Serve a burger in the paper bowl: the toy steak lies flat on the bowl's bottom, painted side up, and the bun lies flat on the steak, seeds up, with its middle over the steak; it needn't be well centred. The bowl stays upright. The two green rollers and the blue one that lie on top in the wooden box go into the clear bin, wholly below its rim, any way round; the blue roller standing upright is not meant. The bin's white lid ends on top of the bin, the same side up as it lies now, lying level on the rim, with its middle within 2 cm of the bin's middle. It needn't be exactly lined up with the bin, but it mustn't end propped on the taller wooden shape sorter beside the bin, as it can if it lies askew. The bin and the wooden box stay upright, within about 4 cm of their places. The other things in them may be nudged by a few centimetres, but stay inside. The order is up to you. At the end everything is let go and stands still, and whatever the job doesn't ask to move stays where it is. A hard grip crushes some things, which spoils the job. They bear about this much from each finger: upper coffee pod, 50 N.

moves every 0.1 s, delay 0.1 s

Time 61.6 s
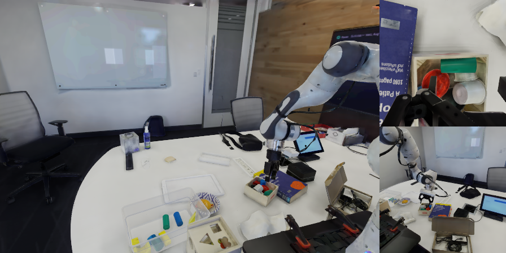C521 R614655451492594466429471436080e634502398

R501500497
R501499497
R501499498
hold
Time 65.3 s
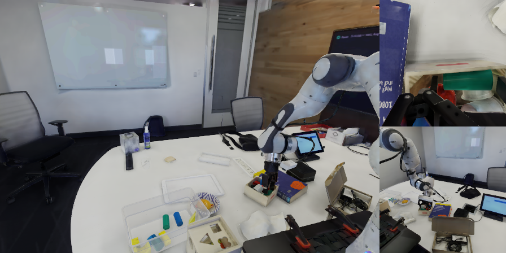C521 R613670447495595468427475437071e631511403

R500498499500499501460
R500498499500499501460
R500498499500499501460
R500498499500499501460
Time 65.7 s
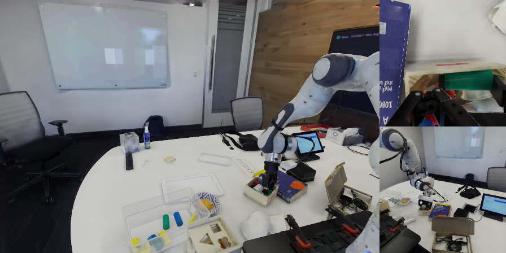C521 R613670447496595468427475436060e631511403

hold
hold
hold
hold
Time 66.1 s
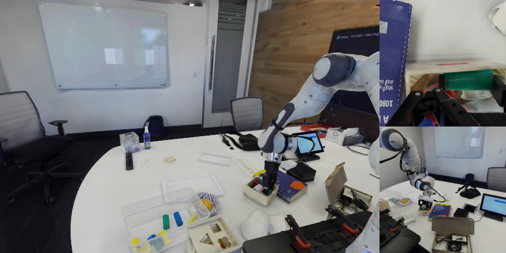C521 R613669447495595468428475436060e632510402

R499493501
R499486504
R499479507
R500475509
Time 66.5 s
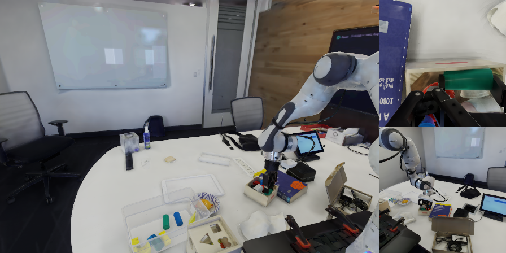C521 R613668448495595468428474436060e632509402

R499462512
R497452515
R485448511501501500490
R473449506502502500490
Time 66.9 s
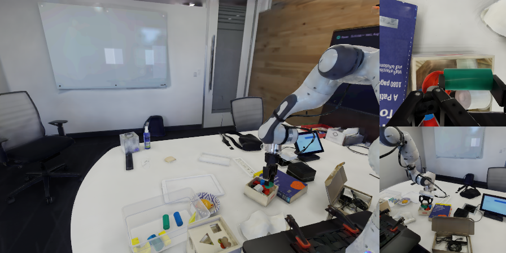C521 R613657451495595468428475435060e632503398

R449461491503503499490
R431473477504504499490
R416483466504504498490
R409489463506505498490
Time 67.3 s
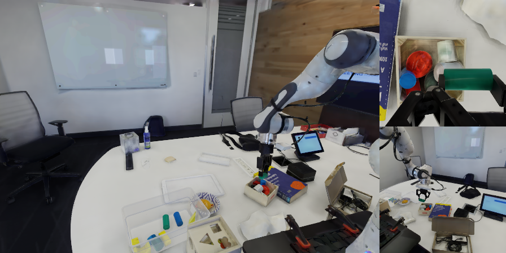C521 R600645450496595470429476434060e628496392

R408492463507505499490
R410492465507506499490
R412494466507506499490
R412495468507506499490
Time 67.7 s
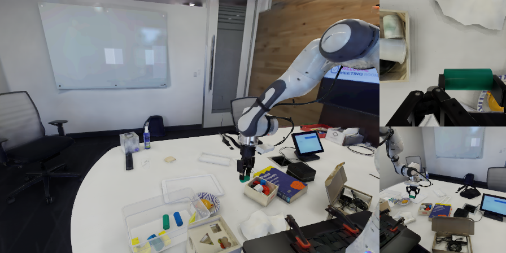C521 R572642438497597475429480433060e617492387

R411497469507506500490
R411499469507506500490
R410501471507506500490
R408502473507506499490
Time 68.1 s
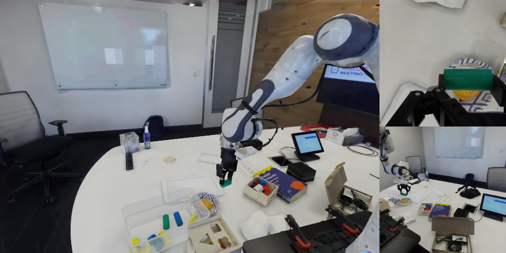C521 R546640427497598480428484433060e606491382

R406507476507506499490
R405513477507505499490
R405521478507505499490
R405528479507505499490
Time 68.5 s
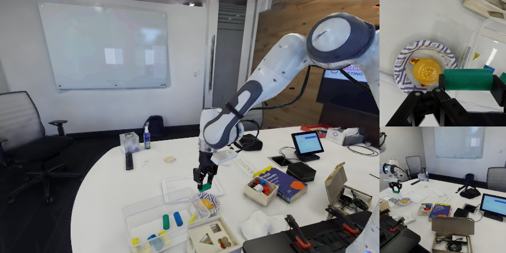C521 R520638415498599486427489433060e593494377

R405535479506505499490
R405540479506505499490
R405544479506505498490
R405547479506505498490
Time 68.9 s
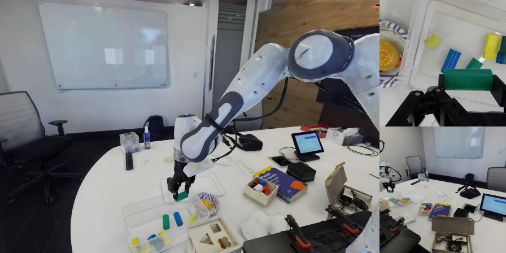C521 R494643406497600491426492434060e579504373

R412554482507505498490
R419561484507505498490
R439570492506504499490
R456577498504503499490
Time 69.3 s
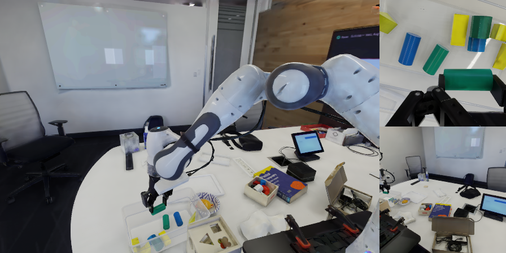C521 R471653397498600495424496435060e565521368

R473574504503503499490
R483568507503503500490
R487548507503503500490
R489530505503502500490
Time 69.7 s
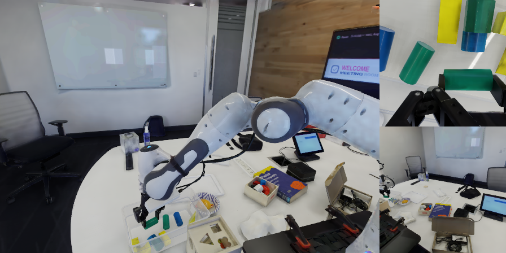C521 R465671397499600496424497435060e560539366

R489517502503502500490
R491510500503502500490
R493509498503501499490
R495510497
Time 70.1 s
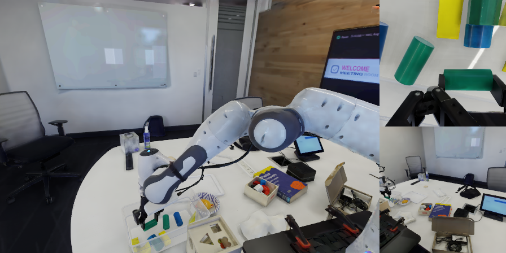C521 R464674398498600497423496436060e559545366

R496511497
R497509499
R498506501
R500502503
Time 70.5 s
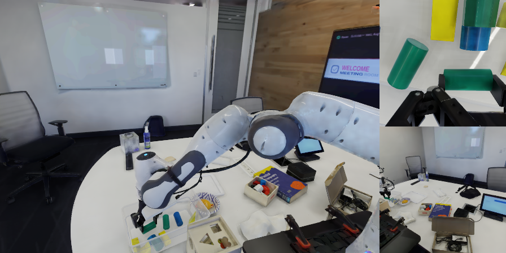C521 R462677397499600499423499436060e558547364

R501501502
R502501501
R503501500
R503501500
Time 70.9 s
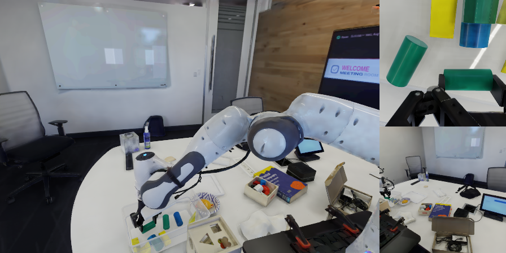C521 R462677398499600499423499436060e558548364

R503501500
R502501500
R502501500
R502501500
R502501499
R502501499499500500514
R502501499499500500512
R503487500499500500512
R502472500499500501505
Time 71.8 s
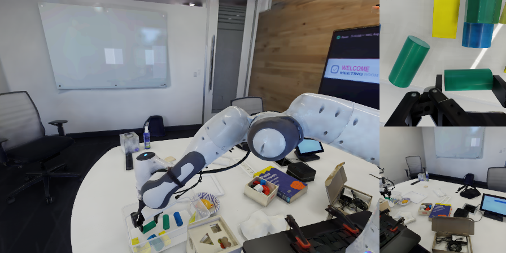C521 R463677398500600499422499437070e558548365

R508446507499502501473
R516424513500504501473
R530412523500506500476
R543409530499508500486
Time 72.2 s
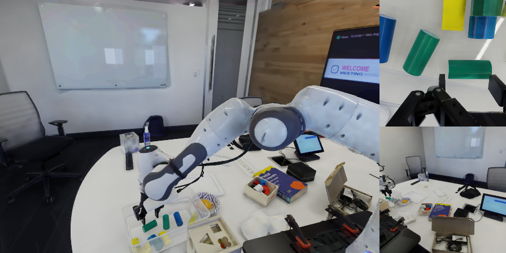C521 R464669403499600500421499439055e560540367

R558420536499510499500
R567432539499511499500
R573451542498511499500
R574464545499510500500
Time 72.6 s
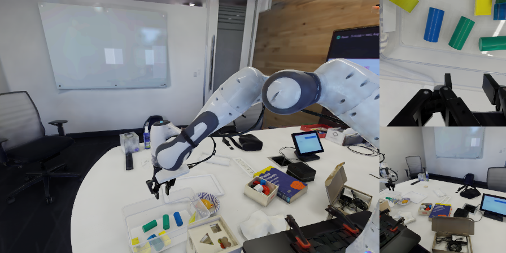C521 R478649418500600500416500446046e568520372

R573476548499509501500
R571483550499508501500
R568486551499508502500
R565487552500508502500
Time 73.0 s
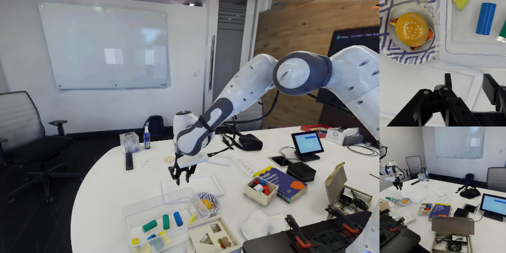C521 R501645435502600500410501456046e578511379

R563489552500508502500
R562492553500507502500
R560497553500507503500
R558501555501507503500
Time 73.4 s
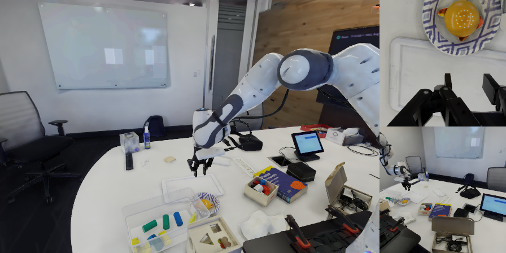C521 R523646452502600499406502465046e587509385

R556507555501507503500
R553514556501507503500
R541527549501506503500
R530537545501505503500
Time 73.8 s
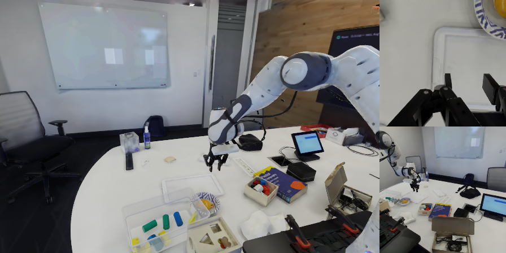C521 R544650468502600499404502473046e594511392

R512544533501503503500
R498547524502501503500
R489532517502499502500
R485516513502499502500
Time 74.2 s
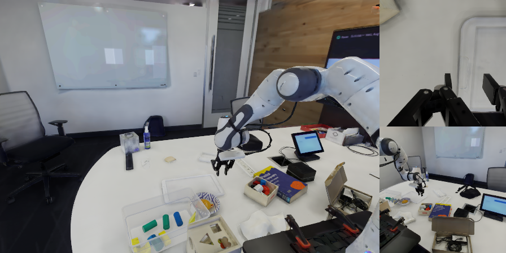C521 R553664474502600498402502478046e597520398

R485501513502499502500
R486492513502499502500
R487490512502499502500
R489491510
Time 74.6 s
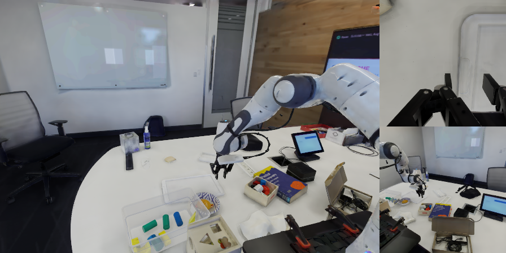C521 R552668475501600499402501478046e596525399

R492493507
R496496503
hold
hold
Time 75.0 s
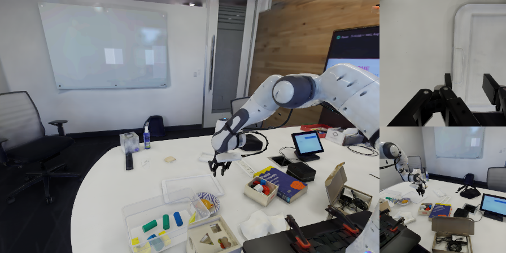C521 R549666478500600500403500477046e595525399

R502501499
R502501499
hold
hold
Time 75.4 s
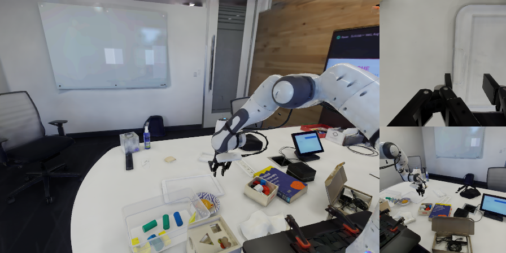C521 R550666478500600500403500477046e595525399

hold
R499511500
R499522500
R499532501
R498537502
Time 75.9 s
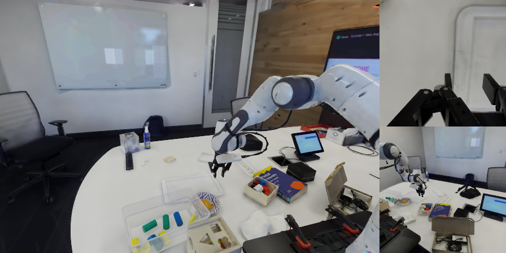C521 R550668477501600499403501477046e595527399

R497536504
R496533506
R495522507
R495512508503500502500
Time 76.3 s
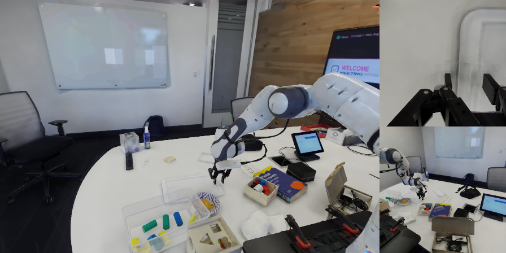C521 R551678476501600498403501477046e594534401

R495504507503500502500
R496500506
R497501504
R498501503
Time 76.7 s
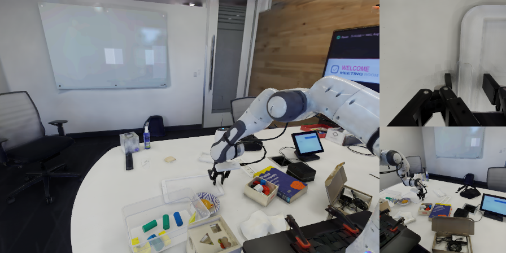C521 R550680477501600499403501477046e594537401

R498501502
hold
hold
hold
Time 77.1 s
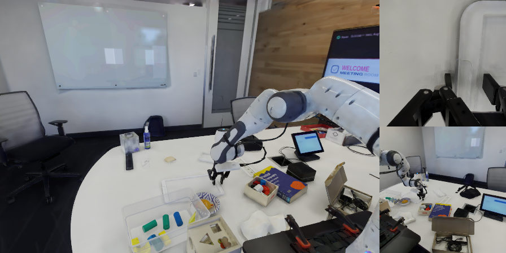C521 R549680478500600500403500477046e594538401

hold
hold
R500500499499500500460
R500500499499500500460
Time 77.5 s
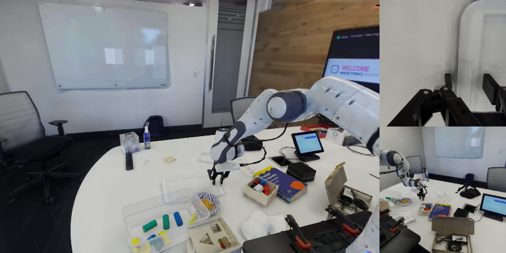C521 R549680478500600500403500477044e594538401

R501500499499500500460
R503501498499500499468
R503501498499500499476
R503501498499500499477
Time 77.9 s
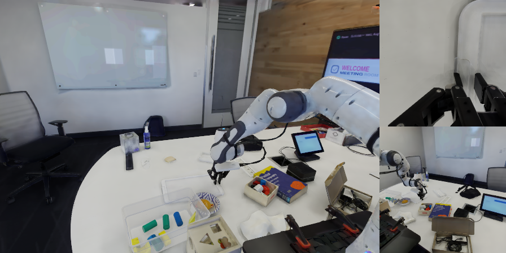C521 R549680478499600501403499477022e594538401

R503501498499500499478
R503501498499500499479
R503501498
R503501498
R503501498
R503501498
R501499505499500500490
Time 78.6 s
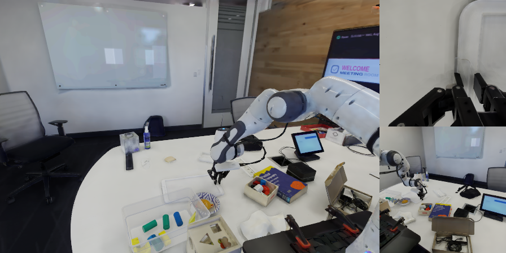C521 R549680478500600500403500477021e594538401

R499496512499500502490
R496492518499500503490
R493489524500500505490
R489478522501499505490
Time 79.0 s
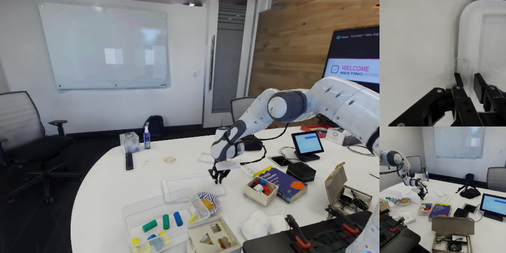C521 R551679479500600498403500477021e595538402

R487468518501498505490
R486450513501497504490
R486433508501497503490
R487418504501496503490
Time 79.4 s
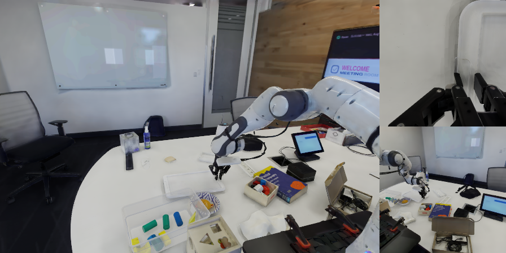C521 R550674484498600498403498476022e597536402

R490410499501496502490
R491415486500495502490
R490423475500495502490
R485441458500495502490
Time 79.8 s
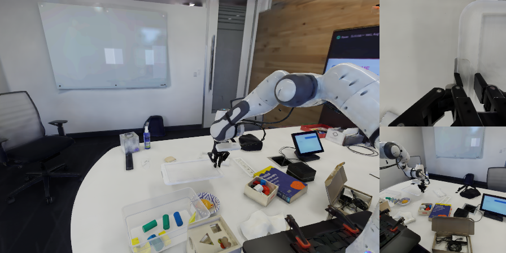C521 R548653486498600498404497473022e598523400

R480455446501494502490
R475470431501494501490
R470478423503495501490
R467483418504496501490
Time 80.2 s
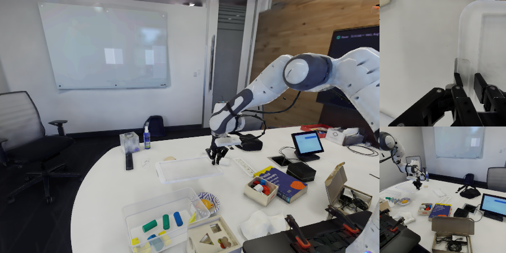C521 R542643471497600495406496467022e598510394

R467484417504497501490
R468483418504497502490
R469482420505497502490
R470482423505497502490
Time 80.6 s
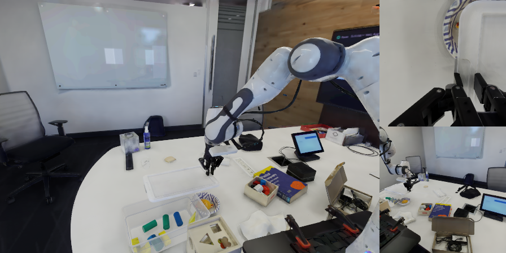C521 R531644447498600494408496461022e593502385

R470482425505498502490
R471484433505498503490
R473485441505499503490
R479495457504499503490
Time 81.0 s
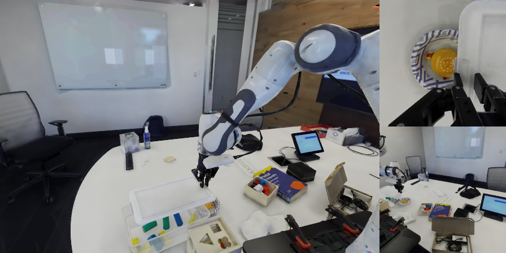C521 R522644424499600494410497457022e589496376

R484504471504500503490
R489510486504501504490
R491514497504502504490
R491515504504502504490
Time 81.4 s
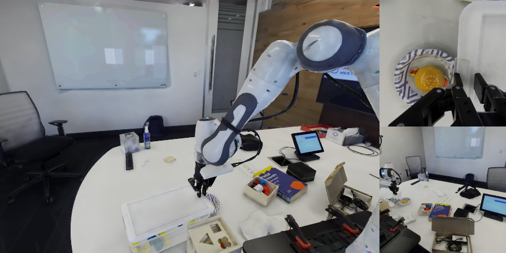C521 R520647413499600495411497455022e586496373

R490515506504502503490
R488508507504502503490
R487502508504502503490
R487499508504502503490
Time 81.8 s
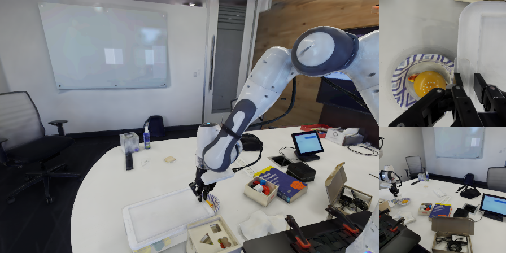C521 R520651412499600495411497455021e585498374

R487499508504502503490
R487499508504502503490
R487500508504502503490
R487499508504502503490
R487499508504502503490
R487500508504502503490
R487499508504502503490
R487499508504502503490
R487499508504502503490
R487500508504502503490
R491495505504502503490
R495491503504502503490
R494486504504502503490
R493481504504502503490
R490480506504502503490
R487479508504502503490
R488481507504502503490
R489483506503502502490
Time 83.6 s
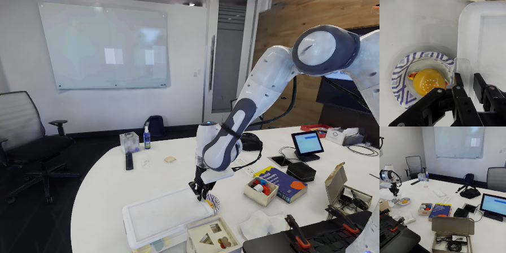C521 R520650412498600495411496455021e585498374

R490485505503502502490
R491485504503502502490
R491485505503502502490
R491485505503502502490
R491487504503502502490
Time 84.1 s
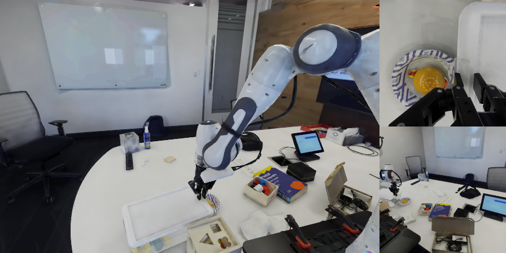C521 R519649413498600496411496455021e585497373

R493491502
R497496501
hold
R502502500
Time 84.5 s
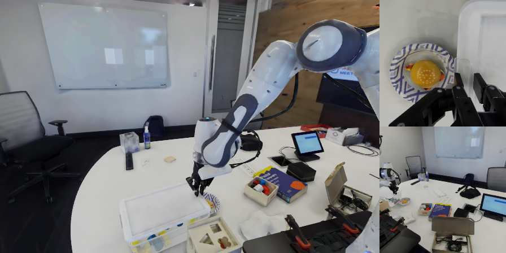C521 R517645414496600498410496456021e586496372

R503503500
R502503500
R501502499
hold
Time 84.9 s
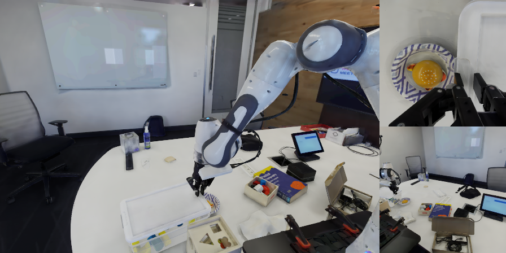C521 R517646414497600498410496457021e586495372

hold
hold
hold
hold
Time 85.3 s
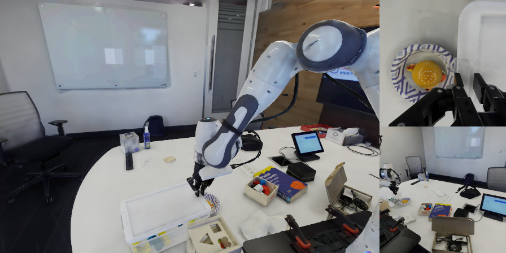C521 R517646414496600499410496456021e585496372

hold
R497505500
R495509499
R495513499
R496516500
R496516501
R496515503
R496511504
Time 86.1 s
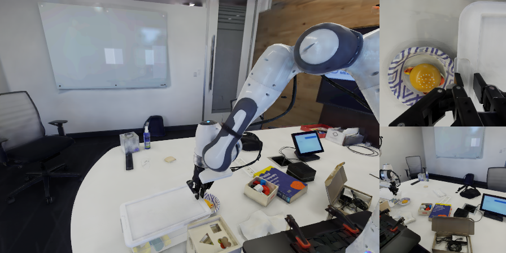C521 R517649413496600498410496456021e584497373

R496509504
R496508504
R496507504
R497507504
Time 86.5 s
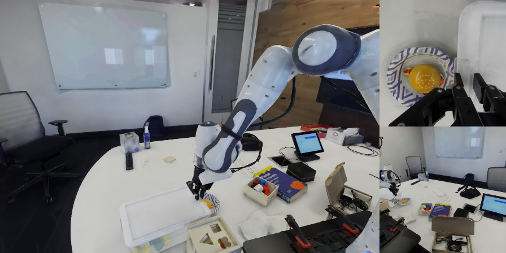C521 R517650413496600499410496456021e584498373

R497505503
R499503502
R500502501
hold
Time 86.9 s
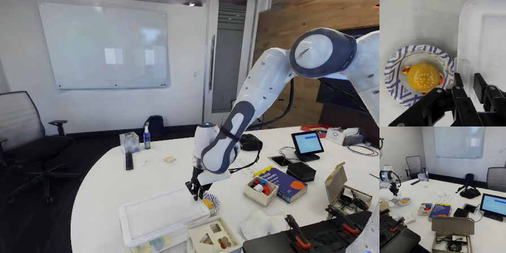C521 R516651414496600499410496456021e583499374

R502501499
R502501499
R502501498
R502501498
R502501498
R502501498
R502501498
R502501499
R502501499499500499521
R502501499499500499521
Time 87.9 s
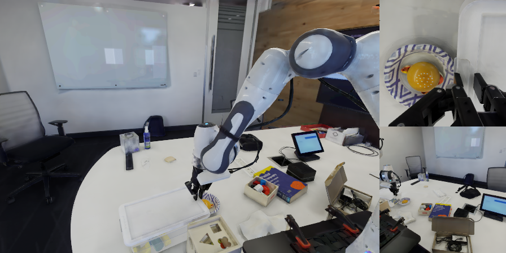C521 R516651414496600499410496456021e583499374

R503489498499500500521
R500476500500500501513
R508459496500499501540
R517443494501499500540
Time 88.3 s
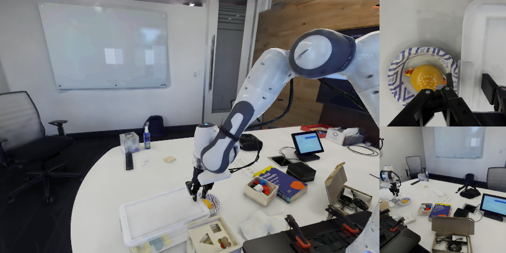C521 R517651414498600498410497457044e584498373

R532431490502499500540
R545426486502499500533
R549431485502499500523
R548439484502499500514
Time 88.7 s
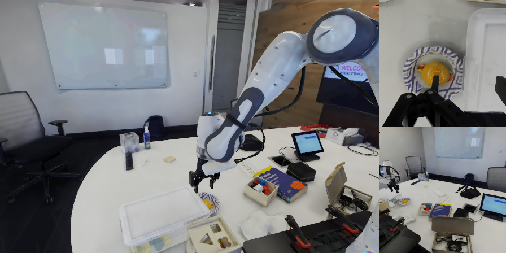C521 R523638413500600499409500458079e590490368

R535456487501498501505
R522470489501497501500
R512481492501497502500
R506486494501497502500
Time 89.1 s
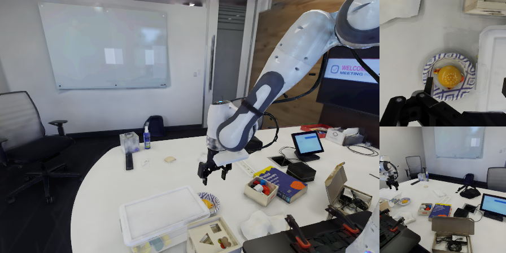C521 R532628411502600499409502459088e598481362

R503488496501497503500
R502487497501497503500
R501488498501497503500
R501490499501498503500
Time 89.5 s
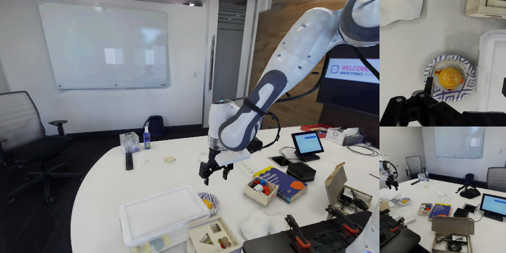C521 R533627410502600499409502458088e599479361

R500494499
hold
R498501499
R498503500
